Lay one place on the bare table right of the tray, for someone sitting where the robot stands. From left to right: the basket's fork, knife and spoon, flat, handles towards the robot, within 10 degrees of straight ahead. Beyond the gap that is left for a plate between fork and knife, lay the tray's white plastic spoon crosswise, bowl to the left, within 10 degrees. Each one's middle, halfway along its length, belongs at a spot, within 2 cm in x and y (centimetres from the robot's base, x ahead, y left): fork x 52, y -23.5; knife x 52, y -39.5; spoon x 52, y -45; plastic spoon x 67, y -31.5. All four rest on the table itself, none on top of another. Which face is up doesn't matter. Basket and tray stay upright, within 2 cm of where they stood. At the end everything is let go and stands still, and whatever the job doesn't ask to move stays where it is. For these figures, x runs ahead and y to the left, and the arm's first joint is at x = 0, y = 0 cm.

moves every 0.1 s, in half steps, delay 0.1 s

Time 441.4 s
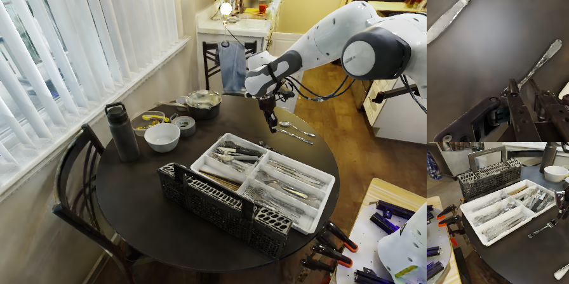C541 R561668458530594483512479403016e589547376

R454484429494460493500
R452484430494460493500
R451486432494460493500
R450488434494462493500
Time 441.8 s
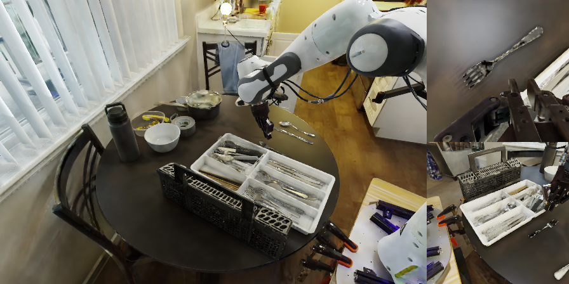C541 R553667446534593485530474408016e587543371

R449490436494462493500
R449492436492462493500
R449494438492462493500
R449496438492462493500
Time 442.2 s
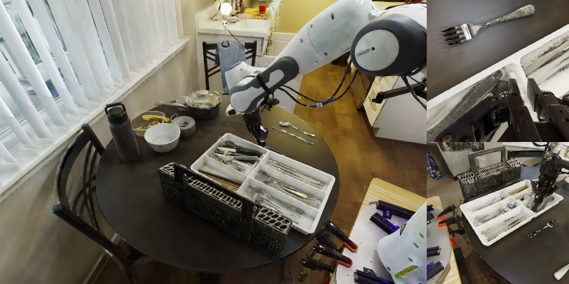C541 R544668434538592487547469417016e584540366

R451496443493464491500
R458496452495468492500
R465494463495472492500
R481490482498482493500
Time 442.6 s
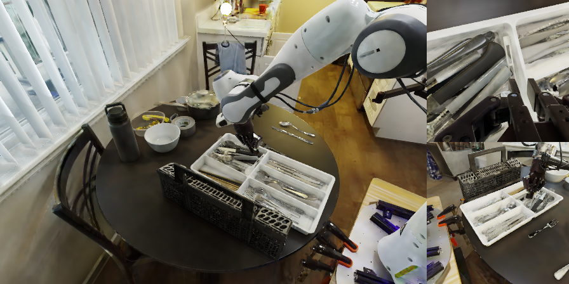C541 R536669424541591490560465428016e581540363

R485490490498484493500
R488490493498486493500
R488490493498488493500
R488492493500490494500
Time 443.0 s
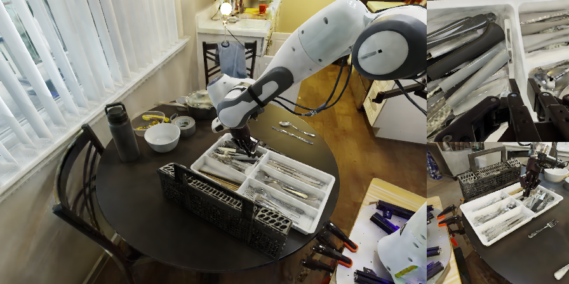C541 R533670420543590492565463434016e580540362

R487492495500490494500
R488492498500490494500
R488492498500490494500
R488492498501490492500
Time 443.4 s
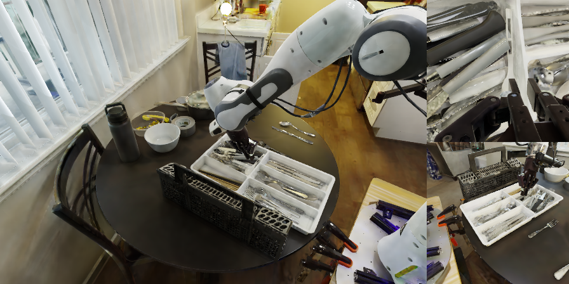C541 R531670417543590492568462438016e579540361

R490492503503494493500
R495492507502496494500
R498494512502498494500
R499494515502498494500
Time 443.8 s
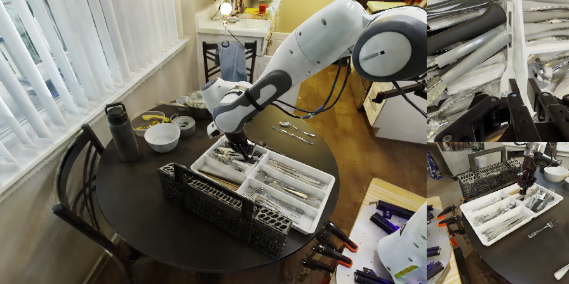C541 R530670415544590493570461440016e578540360

R499492515502498494500
R499492515502498494500
R497494514
R493496512
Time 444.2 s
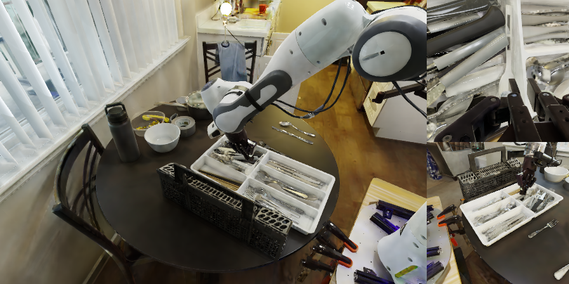C541 R531669416546589494570460440016e578540360

R493500508
R493504506
R497508503
R499508502
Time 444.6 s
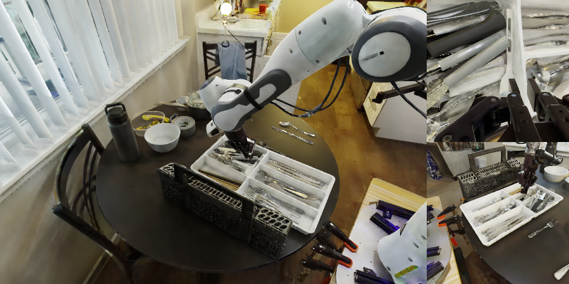C541 R530668417546588495570460441016e578541360

R499506502
hold
hold
hold
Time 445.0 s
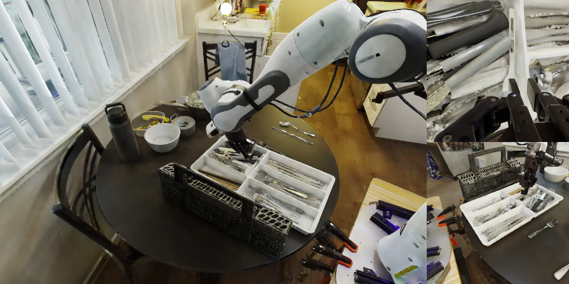C541 R530669417546588494570460441016e578542361

hold
hold
hold
hold
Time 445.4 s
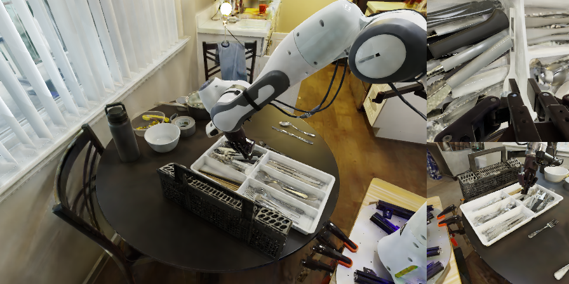C541 R530669417546588494569460440016e578542361

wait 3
R514516503
R522532509
R526536510500498500500
R525544512
R519546512
R512540509502496505500
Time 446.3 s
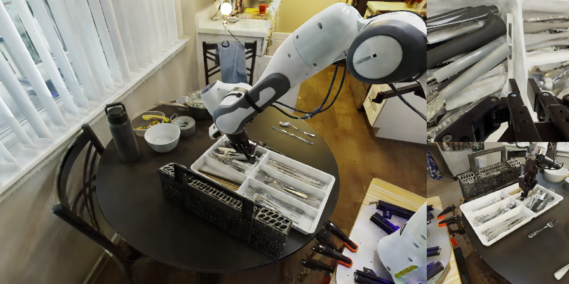C541 R533672418548587494568458440016e578543362

R508538507502496505500
R506534507502496505500
R504528506
R505526508
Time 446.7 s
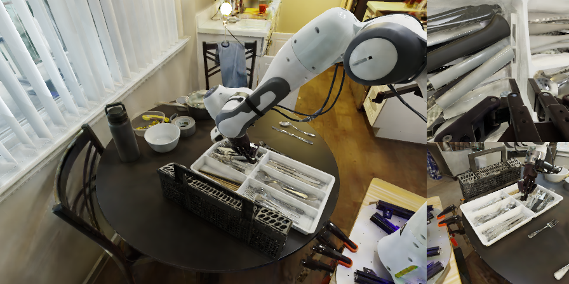C541 R535676418548588494569458441016e578544363

R505524508
R509522510
R510520508
R512518507
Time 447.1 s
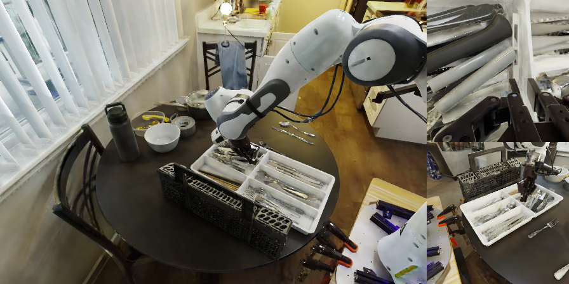C541 R535677418548588494569458441016e578544364

R513518505
R511516504
R509514505
R507512503
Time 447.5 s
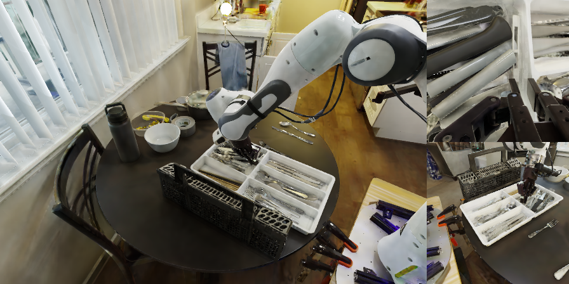C541 R536678418548588494569458441016e578544364

R507510503
R507510503
R508508501
R509504499
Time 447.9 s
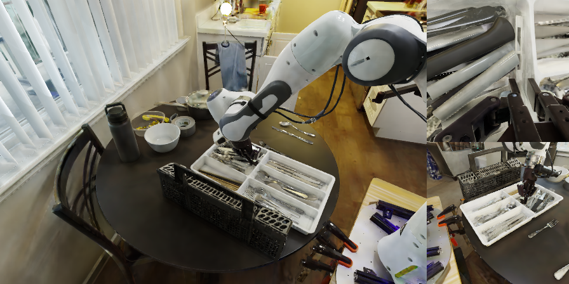C541 R536680419546588495570460441016e578544364

R508500497
R506496496
R507494494
R507494494
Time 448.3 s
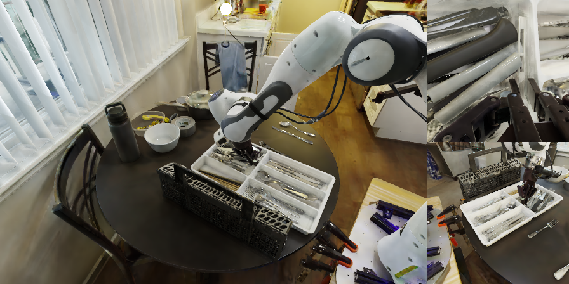C541 R537681419545589496570461440016e578544364

R507494494
R507494494
R506496496
R506496496
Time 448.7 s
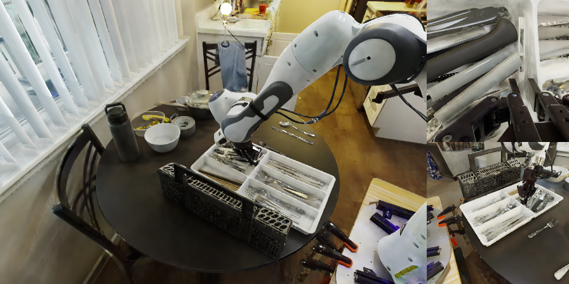C541 R537680419545589496571461441016e578544364

R503498497
R503498497
hold
hold
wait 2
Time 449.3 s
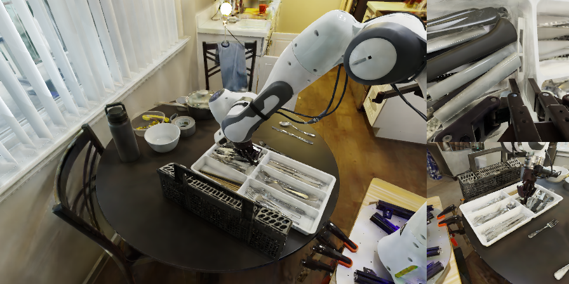C541 R537680419546589496571461441016e578543364

hold
hold
hold
R498502499
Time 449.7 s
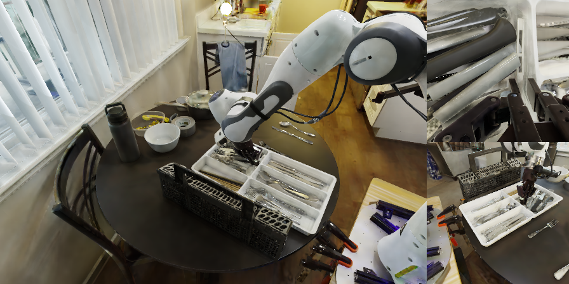C541 R538680419546589496570460441016e578543364

R498506499
R498508499500504500500
R498512499500506500500
R500514500500510500500
R500518500500514500500
R499520502500516500500
R497524501500516500500
R495524502500514500500
R495524502500512500500
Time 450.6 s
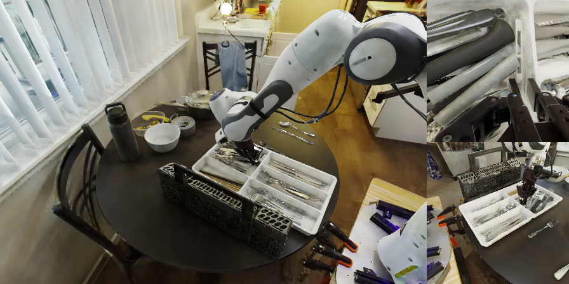C541 R538680419546589494568460439016e578543364

R495524502500510500500
R493524502500510500500
R493524502500510500500
R493524502500508500500
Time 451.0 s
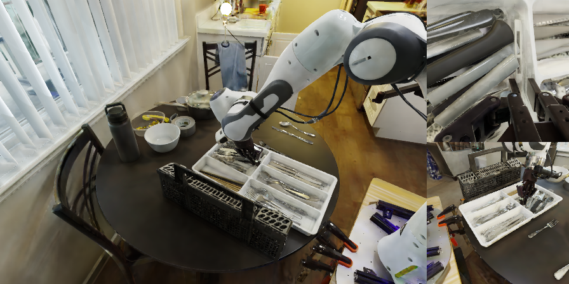C541 R538680419546588493567460438016e578544364

R493524502500506500500
R493524502
R493522502
R493520502
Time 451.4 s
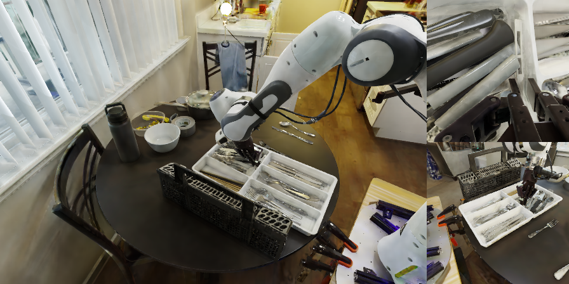C541 R539681419547588492566460437016e578544364

R493516502
R492510503
R493506502
R493506502
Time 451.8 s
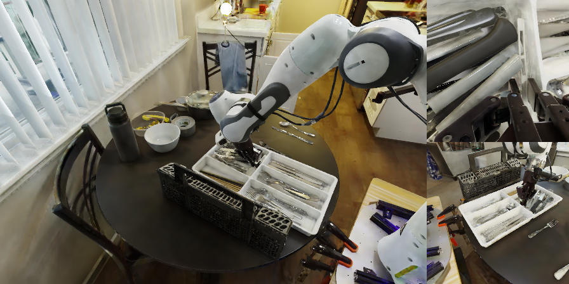C541 R538682419547588492565459436016e577546365

R493506502
R493506502
R493506502
R493506502
R493506502
R493506502
R493506502
R493506502
R493506502501500503484
R493506502501500503484
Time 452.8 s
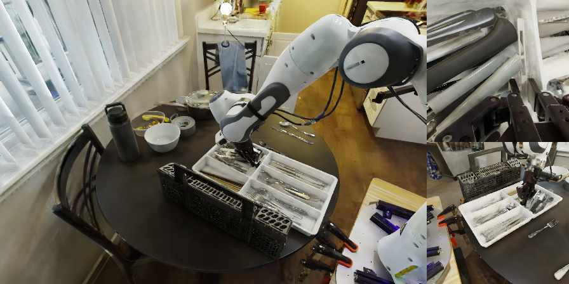C541 R539682418547588491565459436015e577546365

R492506503501500503487
R489502507500500504494
R489502507500500504494
R489502507500500504494
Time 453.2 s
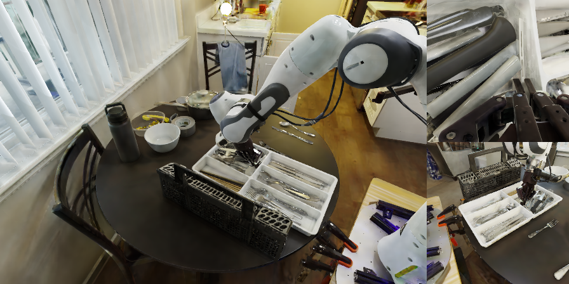C541 R539683418547588491564459436007e577546365

R489502507
R489502507
R489502507
R489502507
R487494501
R484488496
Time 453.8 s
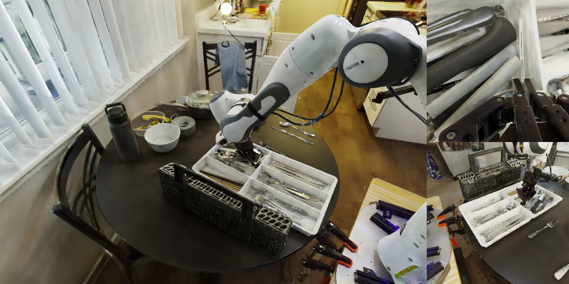C541 R539683418547588490564459435007e577546365

R482482491
R484476485
R489460485
R493446485
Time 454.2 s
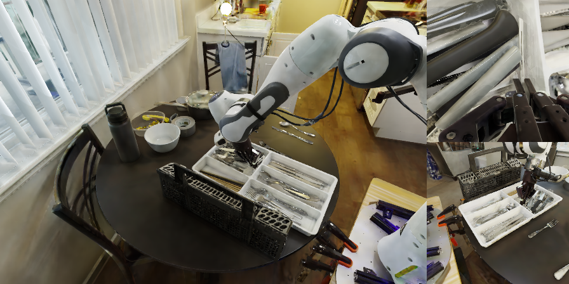C541 R537683417546588490565460436007e577546365

R497420490
R501394496
R508402495
R514418490
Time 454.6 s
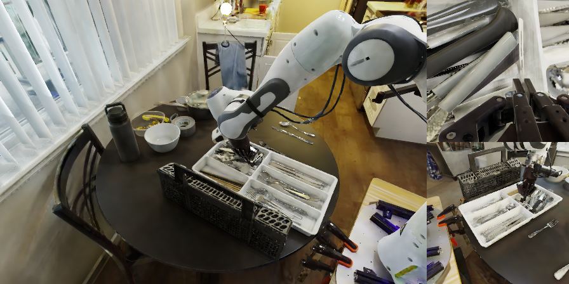C541 R534678418544590491566462435006e578544364

R518442487500498494494
R523458485498496493494
R523464483498496493494
R520466486498496495494
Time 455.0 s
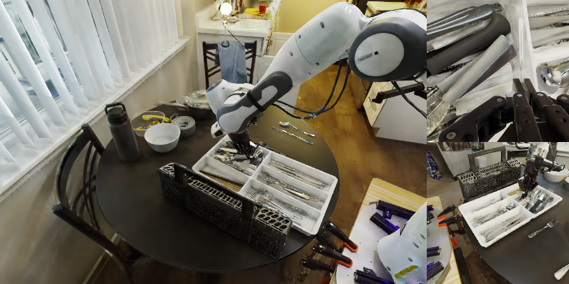C541 R534673418544589491565462434006e579541363

R514472490
R508480495
R505492498
hold
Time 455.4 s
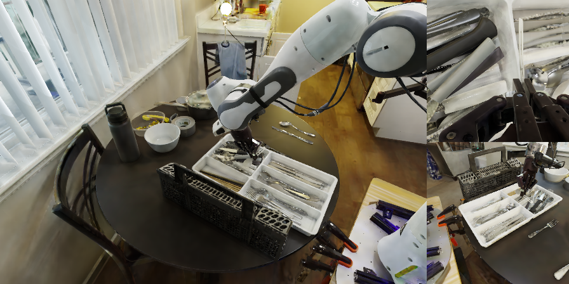C541 R536669416545589491565460435006e581539361

R501506503
R500506506
R497506507
R497506507
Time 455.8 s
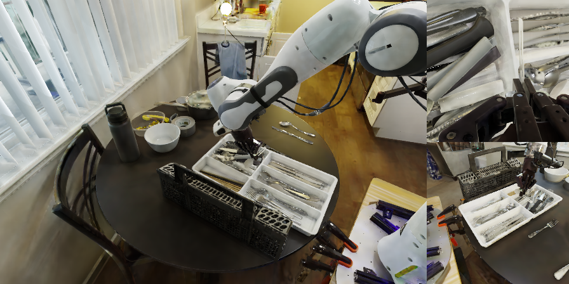C541 R536668415546588491565459436006e581538360

R497506507
R497506507
R495506507
R494506504
R494506504
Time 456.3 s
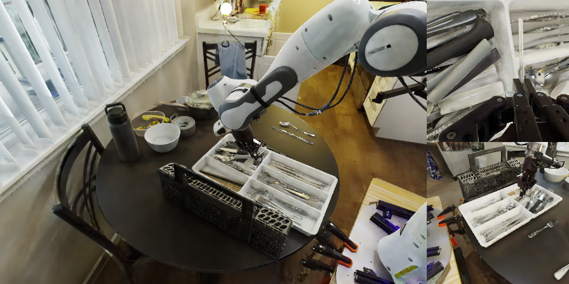C541 R536668416546588491565459436006e581538360

R494506504
R493504506
R495504507
R496502505
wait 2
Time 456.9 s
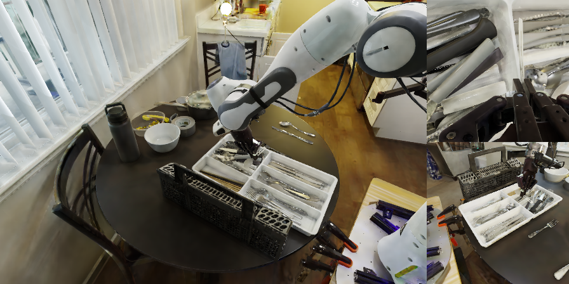C541 R536669416546588491565460436006e581539361

hold
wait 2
R507498526503500503494
R512498554505498504494
R517496579506496507494
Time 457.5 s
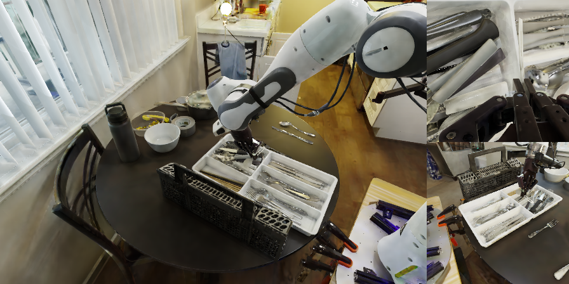C541 R536669418545589492566461436006e581539361

R519496591505496508494
R519498595505496510494
R519500595505496510494
R518500594505496510494
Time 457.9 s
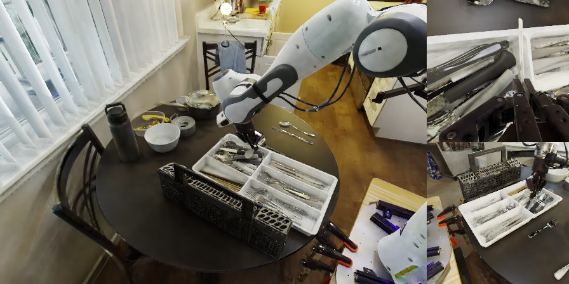C541 R538668431542591496569466436006e582540364

R516500592505496510494
R514500593505496510494
R514502593505496510494
R514502593505496508494
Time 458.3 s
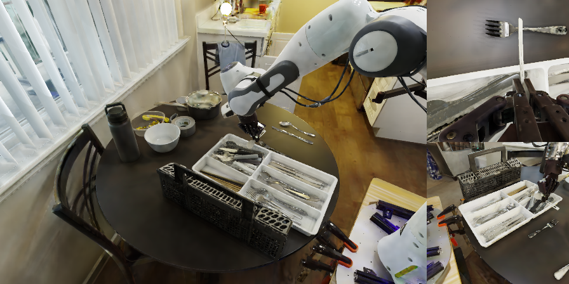C541 R541667444537593500572471436006e584542368

R513502595505496508494
R513502595505496510494
R512502597505496510494
R514502597505496510494
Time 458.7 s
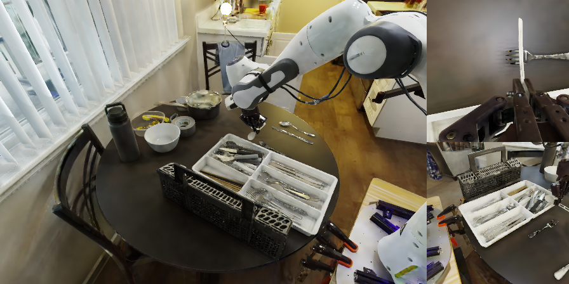C541 R544667458533594504574477437006e586545372

R514502597505496510494
R512504597505496510494
R511506596504498512494
R510518587503498510494
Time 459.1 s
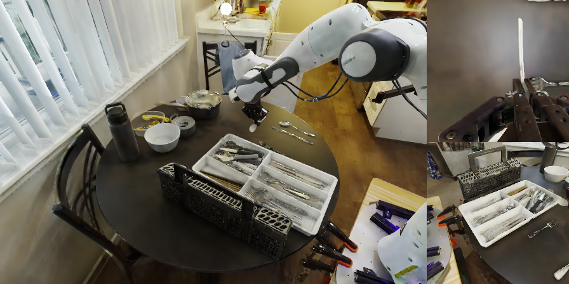C541 R547666472529595508577482438006e588550377

R507530578501498509494
R503552559501500509494
R501568543499500508494
R498558527499502508495
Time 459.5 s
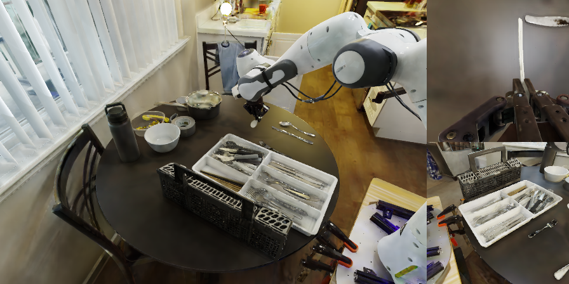C541 R549669482527596510578485439006e589556382

R499556519498502506495
R498548516498502506495
R499542515498502506495
R499538513498502506495
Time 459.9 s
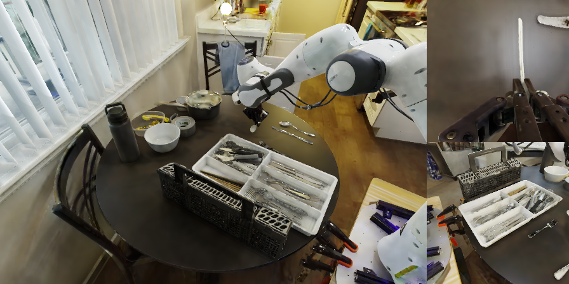C541 R550678484526596510578485440006e588562384

R500532511498502506495
R499526508498502506495
R499522508498502506495
R499522508498502506495
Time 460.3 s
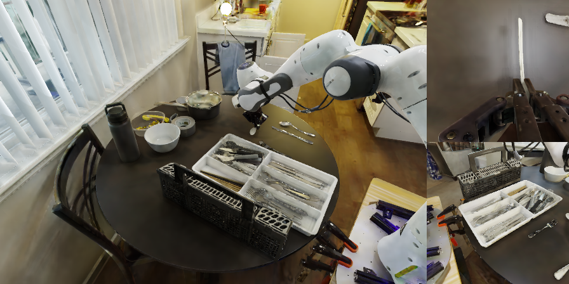C541 R550682485526596510579485440006e588566385

R500522506498504506495
R500524506498504506495
R498518506498504506495
R498512506498504506495
